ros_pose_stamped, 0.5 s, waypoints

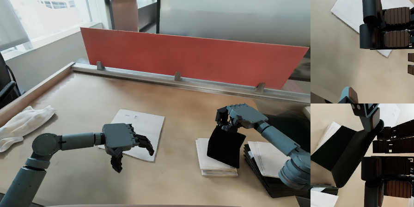R 483 -302 184, -8 27 -96, -99 7 11, 7, tips -72 -83 98, -71 -103 107, -44 -101 96, -14 -82 62, 5 -92 54. L 355 92 133, -19 19 -96, 69 -68 -27, 124, tips -81 55 119, -109 193 102, -83 205 98, -12 83 62, 8 92 53. Base. Camera 58 -1 677, 76 -1 -65, 0 -100 2
right_pose: {position: {x: 0.4834, y: -0.3019, z: 0.1840}, orientation: {x: -0.670, y: 0.729, z: 0.127, w: 0.060}}
right_gripper: {position: 0.0069}
right_thumb: {thumb_x: -0.0717, thumb_y: -0.0826, thumb_z: 0.0984}
right_index: {index_x: -0.0706, index_y: -0.1032, index_z: 0.1066}
right_middle: {middle_x: -0.0437, middle_y: -0.1013, middle_z: 0.0961}
right_ring: {ring_x: -0.0142, ring_y: -0.0816, ring_z: 0.0616}
right_little: {little_x: 0.0055, little_y: -0.0924, little_z: 0.0539}
left_pose: {position: {x: 0.3545, y: 0.0923, z: 0.1331}, orientation: {x: -0.915, y: -0.381, z: 0.050, w: 0.124}}
left_gripper: {position: 0.1240}
left_thumb: {thumb_x: -0.0805, thumb_y: 0.0548, thumb_z: 0.1187}
left_index: {index_x: -0.1086, index_y: 0.1934, index_z: 0.1015}
left_middle: {middle_x: -0.0832, middle_y: 0.2051, middle_z: 0.0983}
left_ring: {ring_x: -0.0121, ring_y: 0.0826, ring_z: 0.0615}
left_little: {little_x: 0.0082, little_y: 0.0919, little_z: 0.0533}
base: {forward: 0.0000, left: 0.0000, turn_left: 0.000}

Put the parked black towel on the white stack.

right_pose: {position: {x: 0.5229, y: -0.2822, z: 0.1149}, orientation: {x: -0.678, y: 0.732, z: 0.070, w: -0.001}}
right_gripper: {position: 0.0029}
right_thumb: {thumb_x: -0.0716, thumb_y: -0.0826, thumb_z: 0.0984}
right_index: {index_x: -0.0706, index_y: -0.1030, index_z: 0.1065}
right_middle: {middle_x: -0.0438, middle_y: -0.1014, middle_z: 0.0963}
right_ring: {ring_x: -0.0142, ring_y: -0.0817, ring_z: 0.0617}
right_little: {little_x: 0.0054, little_y: -0.0923, little_z: 0.0537}
left_pose: {position: {x: 0.3546, y: 0.0924, z: 0.1331}, orientation: {x: -0.915, y: -0.381, z: 0.050, w: 0.124}}
left_gripper: {position: 0.1243}
left_thumb: {thumb_x: -0.0798, thumb_y: 0.0546, thumb_z: 0.1187}
left_index: {index_x: -0.1087, index_y: 0.1936, index_z: 0.1014}
left_middle: {middle_x: -0.0828, middle_y: 0.2044, middle_z: 0.0988}
left_ring: {ring_x: -0.0121, ring_y: 0.0828, ring_z: 0.0620}
left_little: {little_x: 0.0082, little_y: 0.0921, little_z: 0.0538}
